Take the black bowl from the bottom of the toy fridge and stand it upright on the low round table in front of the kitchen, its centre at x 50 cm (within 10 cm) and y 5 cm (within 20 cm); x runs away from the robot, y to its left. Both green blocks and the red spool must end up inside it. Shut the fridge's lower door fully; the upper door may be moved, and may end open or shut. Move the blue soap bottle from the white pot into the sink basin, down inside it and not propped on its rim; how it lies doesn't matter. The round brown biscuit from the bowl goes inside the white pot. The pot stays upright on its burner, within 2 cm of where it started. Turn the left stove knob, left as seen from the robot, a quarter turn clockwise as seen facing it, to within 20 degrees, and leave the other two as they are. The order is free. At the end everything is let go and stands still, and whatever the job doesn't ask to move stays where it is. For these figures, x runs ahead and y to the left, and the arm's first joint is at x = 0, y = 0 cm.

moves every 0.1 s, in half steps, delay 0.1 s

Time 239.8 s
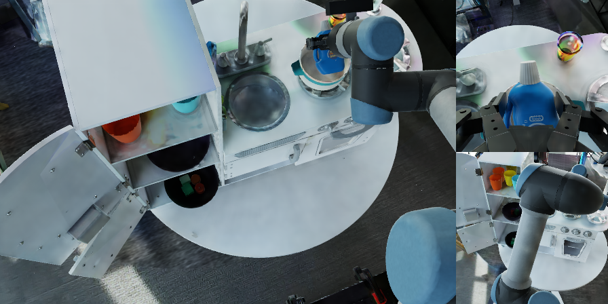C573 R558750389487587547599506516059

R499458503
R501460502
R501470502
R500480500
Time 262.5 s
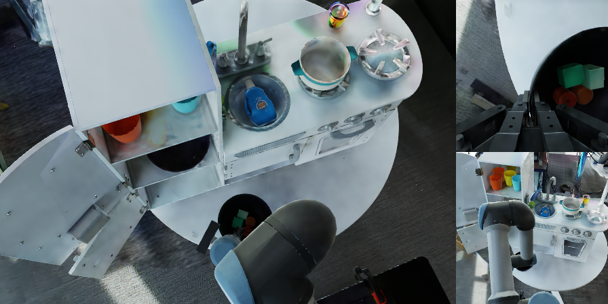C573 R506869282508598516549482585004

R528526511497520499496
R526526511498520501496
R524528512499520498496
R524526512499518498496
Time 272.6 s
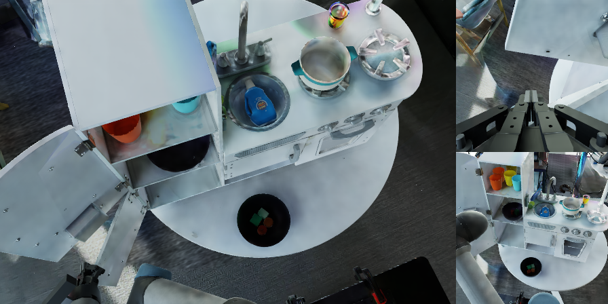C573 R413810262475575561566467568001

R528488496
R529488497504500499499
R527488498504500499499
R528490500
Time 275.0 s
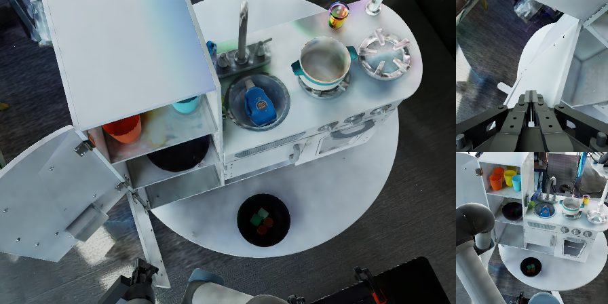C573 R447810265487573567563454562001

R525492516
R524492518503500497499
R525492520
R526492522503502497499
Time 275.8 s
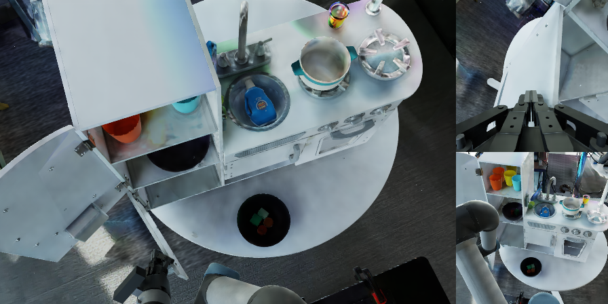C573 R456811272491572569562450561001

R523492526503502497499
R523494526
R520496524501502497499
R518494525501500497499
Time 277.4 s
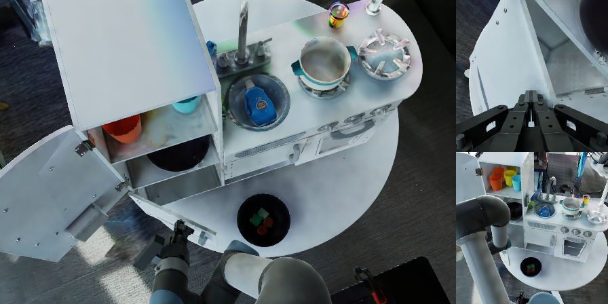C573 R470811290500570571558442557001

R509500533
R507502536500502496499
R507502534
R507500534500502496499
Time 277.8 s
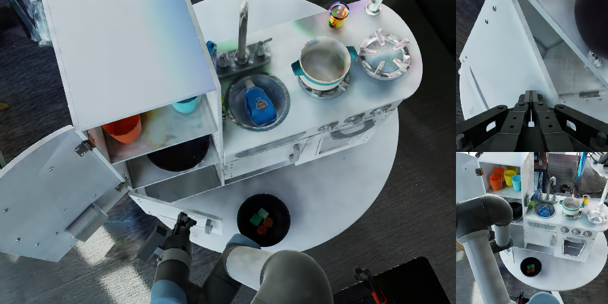C573 R471812296503570571556440557001

R507500534
R507500536500502496499
R507502534500502496499
R505500535
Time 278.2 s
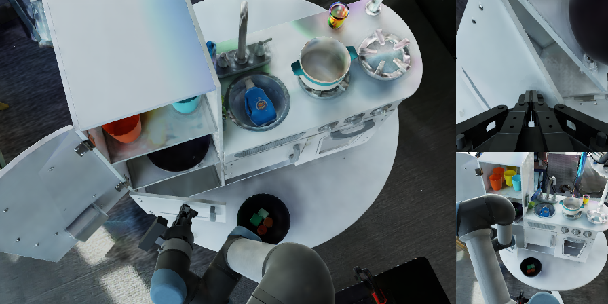C573 R473812301505570572555438556001

R503500535500500496499
R501500536
R499502537500502496499
R499502537500502496499
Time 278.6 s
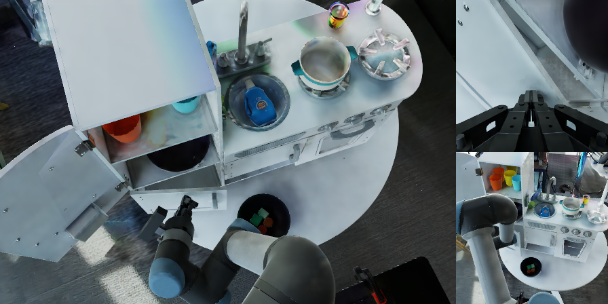C573 R473812307507569572554437556001

R500500534
R499500530501500497499
R497500527
R497500520501500497499
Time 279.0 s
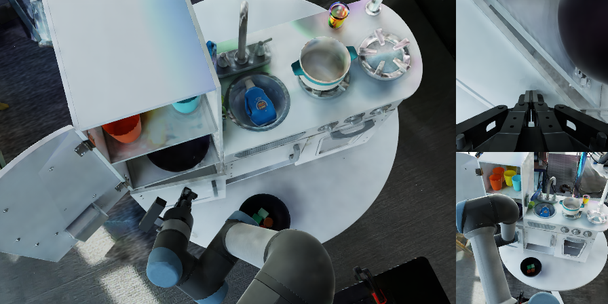C573 R473813312509569572553436555001

R498500516
R499500513
R500500511
R501498508
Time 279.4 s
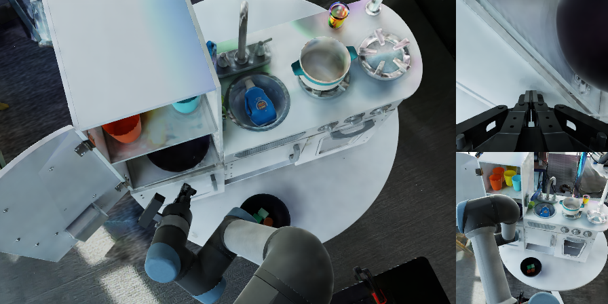C573 R473813314509569572552435555001

R498498507
R498498507
R498500505
R502496493
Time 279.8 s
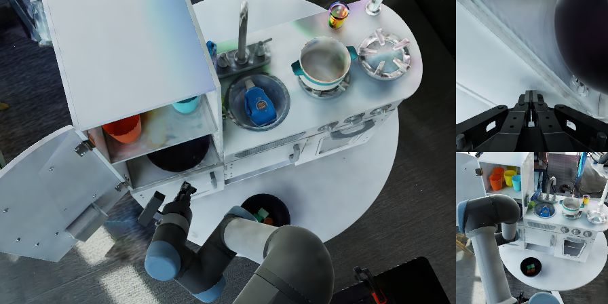C573 R473813315509569572553435555001

R502490482
R503486475
R501486476
R500486478
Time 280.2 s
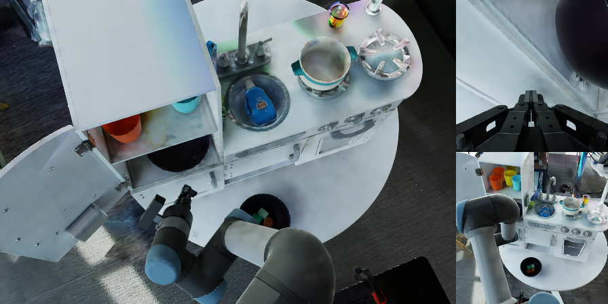C573 R473812312509569572552435555001

R500482478500500500514
R500478477
R501472476500500500515
R501468480
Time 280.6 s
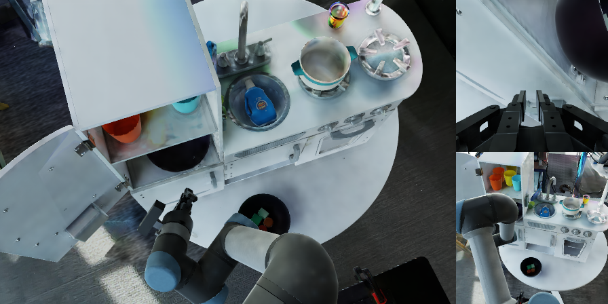C573 R474809308510569572552435555015

R499464487500500500522
R499464492502500499520
R498474494502500499518
R499486496500500500505
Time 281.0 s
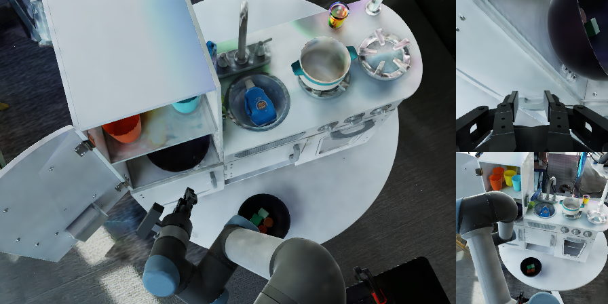C573 R474804306510569572552435555037

R499494498
R499492498
R500492500
R500492500
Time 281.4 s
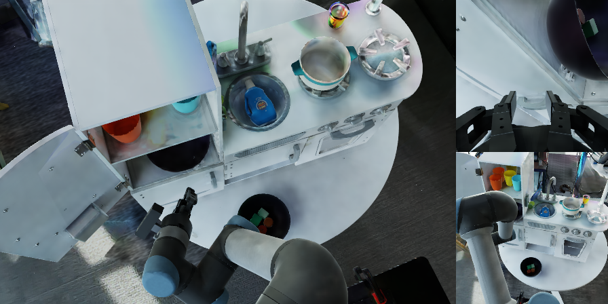C573 R474804306510569572552435555037

R500496500
hold
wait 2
R514518503495498498500
R549564509481492490500
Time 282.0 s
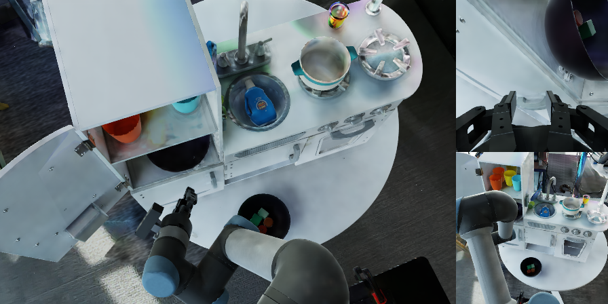C573 R474804306510569571552435556037

R594620511462484485500
R627656500449476483500
R634656485444472487500
R617630474452474493500
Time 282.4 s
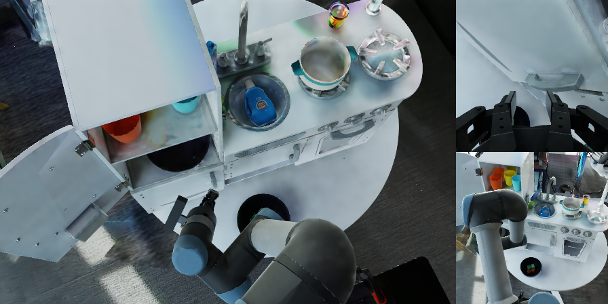C573 R494828307509586551538450578037

R579586476467482498500
R537542486485492499500
R510514494
R503506497
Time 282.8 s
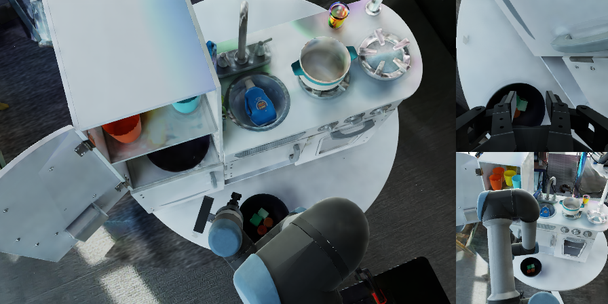C573 R503837304506592539531462587037

R503506497
R503506497
R501504497
hold
hold
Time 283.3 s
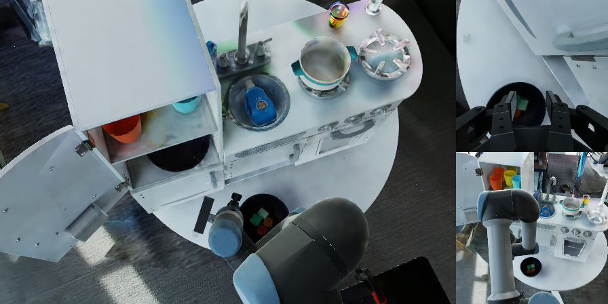C573 R503838303506592538531462587037

hold
R517518504495498498500
R560562511481492495500
R614614512463486493500
R649646503452482497500
R653646486448480505500
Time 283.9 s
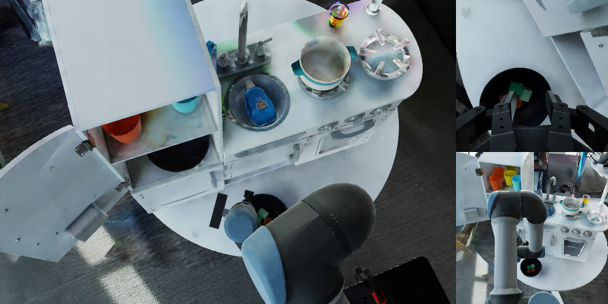C573 R520855305507598521523478595037

R630622476456484513500
R585580476470490512500
R537536486488496507500
R509510495
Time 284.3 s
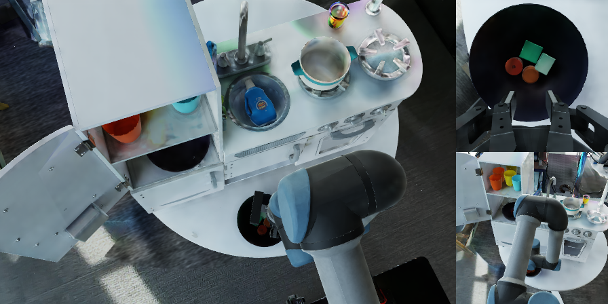C573 R538872301500600500516500599037

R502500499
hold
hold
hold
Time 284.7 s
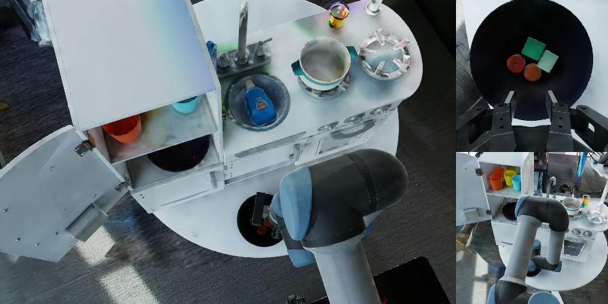C573 R538872301500600500516500599037

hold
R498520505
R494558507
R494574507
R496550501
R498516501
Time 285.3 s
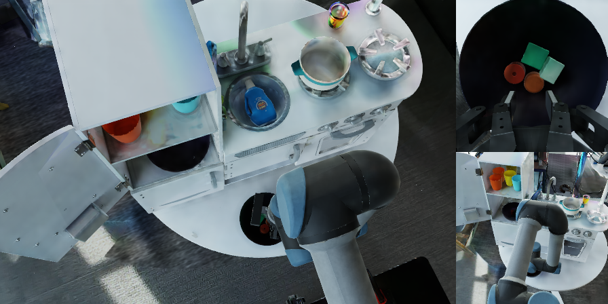C573 R538882302500600500516500599037

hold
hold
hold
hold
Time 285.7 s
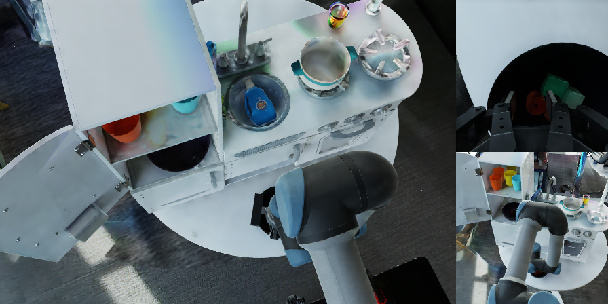C573 R538882302500600500516500599037

hold
R527498515
R580496540
R600494549
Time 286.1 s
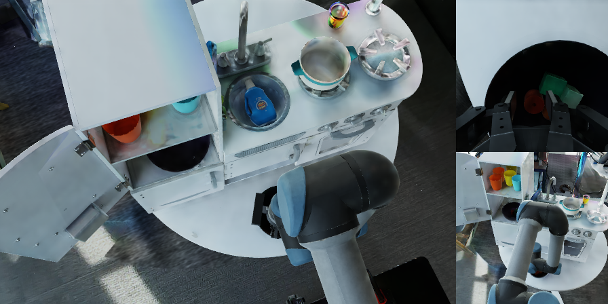C573 R543882304500600500516500599037

R566494532
R521496511
R501496502
R501496502
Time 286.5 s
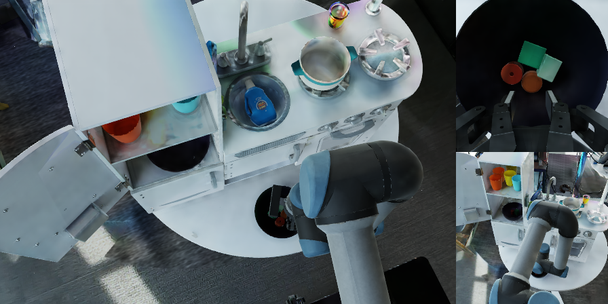C573 R551881308500600500516500599037

R501496502
R501496502
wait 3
R503506501500492500500
R503512503500484500500
R503522501500484500500
R502528499500490500500
R501532497
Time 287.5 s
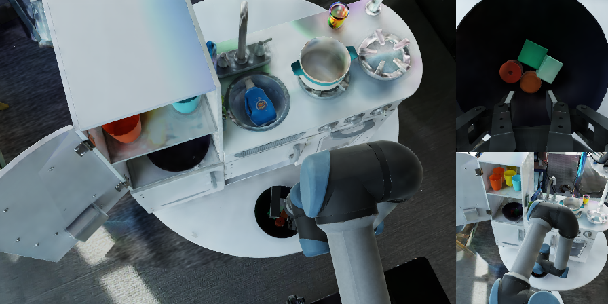C573 R551884309500600500508500600037

R502530499
R500526500
R497524499
R495518498
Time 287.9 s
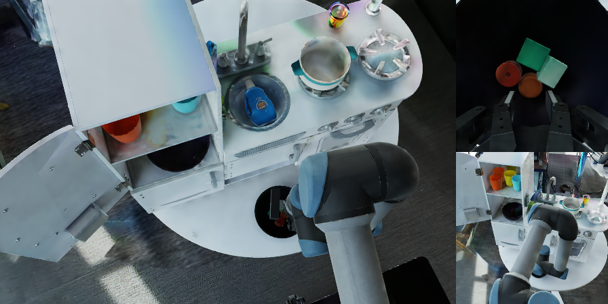C573 R551888309500600500507500600037

R492514497
R493508498
R493508498
R495506498
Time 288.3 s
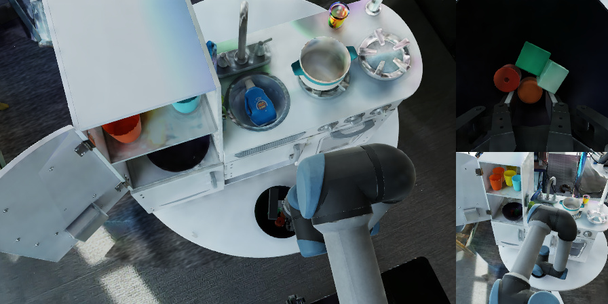C573 R550889309500600500507500600037

R494506496
R496506495
R497506497
R499506496499500498473
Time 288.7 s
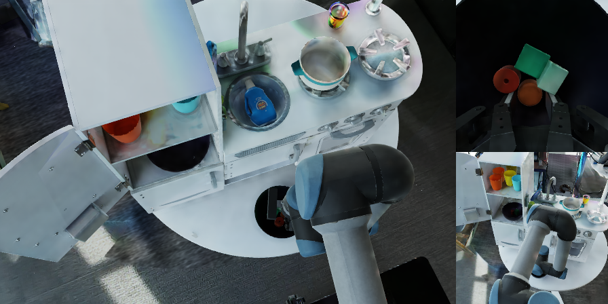C573 R550889309500600500507500600037

R499504496499500498473
R499502496500500500475
R501498497500500500482
R499496498500500500482
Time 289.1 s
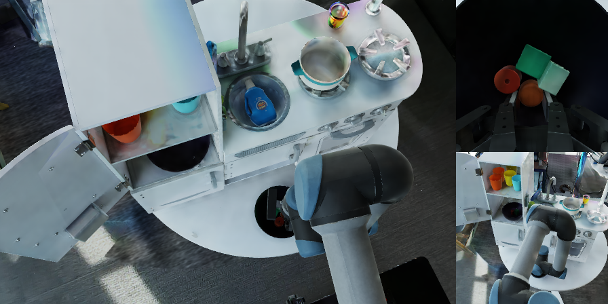C573 R549890309500600500507500600028

R500494500500500500482
R500484500
R501474502
R501466502
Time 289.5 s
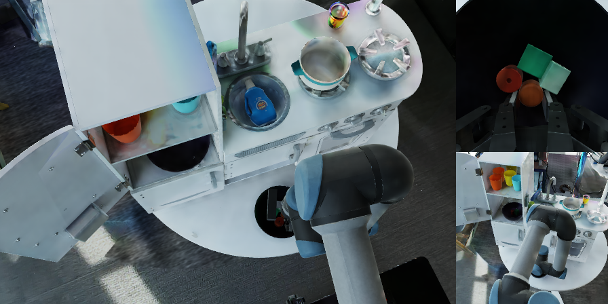C573 R550887308500600500507500600028

R499466503
R499466503
R500466504
R499466503
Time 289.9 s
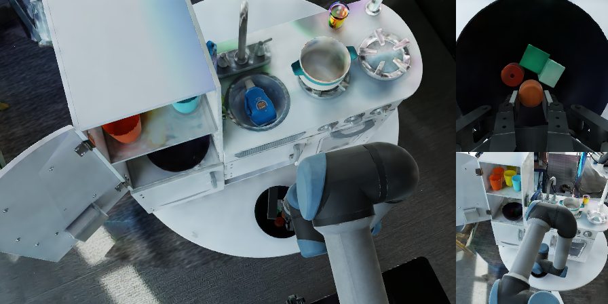C573 R549882308500600500507500600028

R499466503
R501466502
R501466502
R501466502
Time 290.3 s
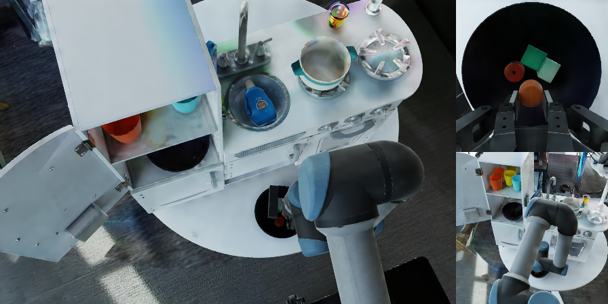C573 R549876308500600500507500600028

R499466503
R499466503
R499466503
R501476502
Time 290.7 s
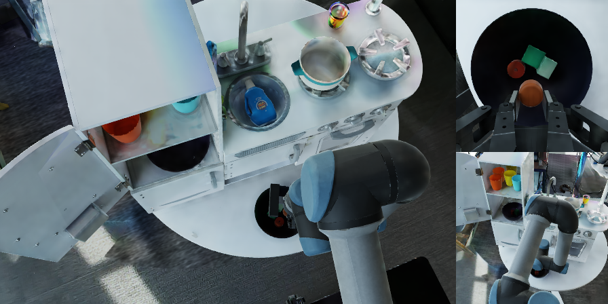C573 R549871308500600500507500600028

R501488502
R501496502
R499496503
R499498503
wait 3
R499492503
R491474505
R481444507
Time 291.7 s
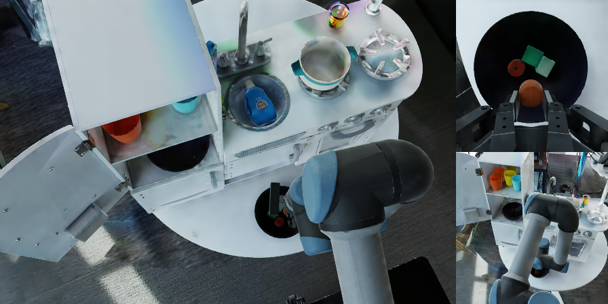C573 R549868309500600500507500600028

R473416508
R465388505
R461366498
R456348487
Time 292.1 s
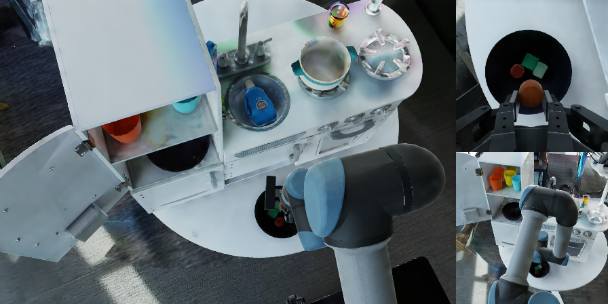C573 R543849310500600500507500600028

R456336474
R457330456
R462328440
R469330424
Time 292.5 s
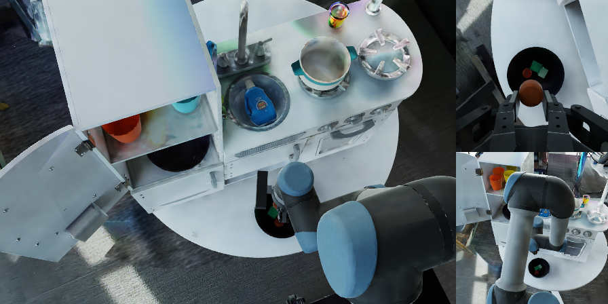C573 R536818303500600500507500600028

R477338412502500499490
R485350401
R493366393
R501382390
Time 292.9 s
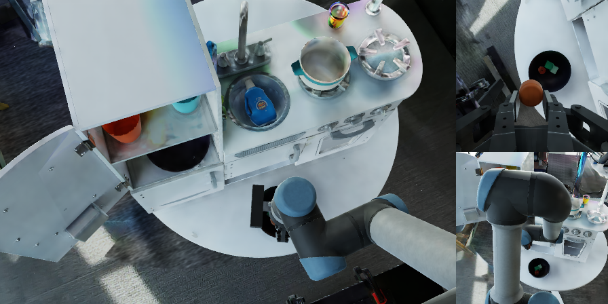C573 R533790286500600501507499600028

R506400395
R511420401502498499490
R516438413
R516454425
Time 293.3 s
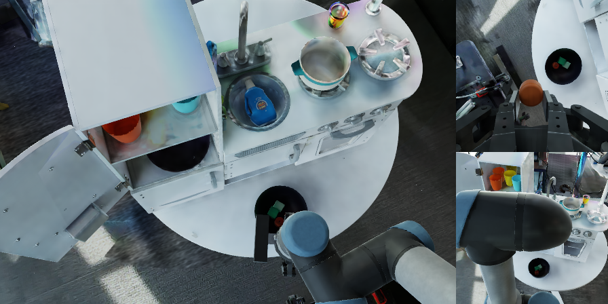C573 R534774267500600502506498600028

R513468444
R508482465
R505494485
R502500495
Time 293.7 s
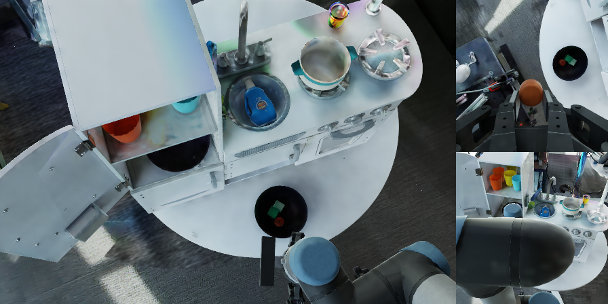C573 R536769260500600502506498600028

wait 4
R498498507
R493492531500502500490
R485480568
R481470606500504500490
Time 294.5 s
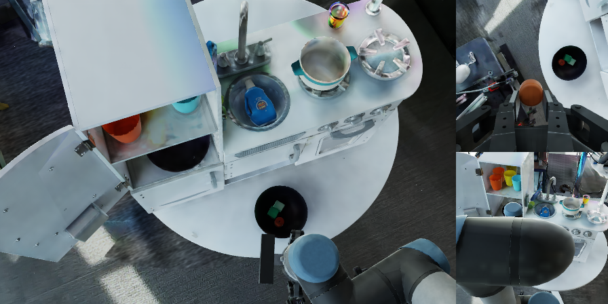C573 R535768265500600502507498600028

R479462639500506500490
R482458665498508501490
R489456689498508501490
R500454706498508501490
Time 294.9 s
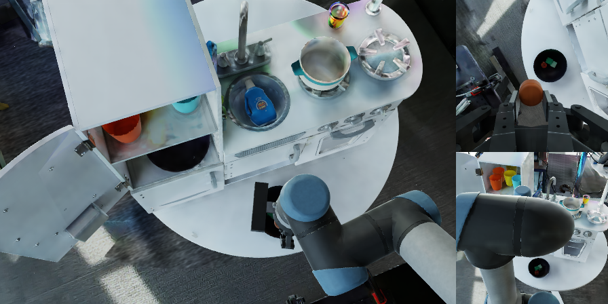C573 R532760293500600501511499599028

R514458713500508500490
R529460718500508500490
R544466714500508500490
R557470709498510501490
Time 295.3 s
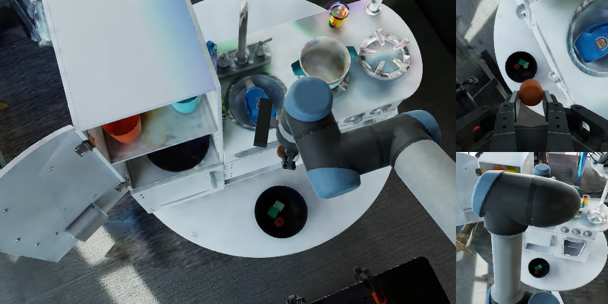C573 R536752332500600501516499599028

R569478694498510501490
R575484677498508501490
R577490655500506500490
R575494632500506500490
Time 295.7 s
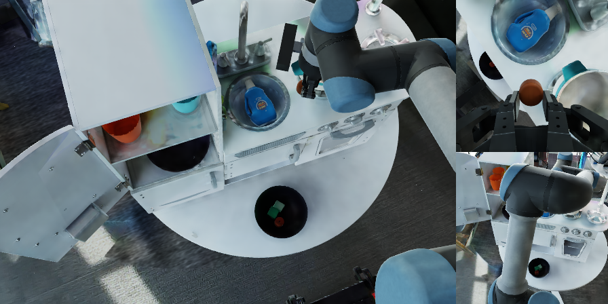C573 R549749365500600500522500598028

R566496605
R551500577500504500490
R533500547
R515502522
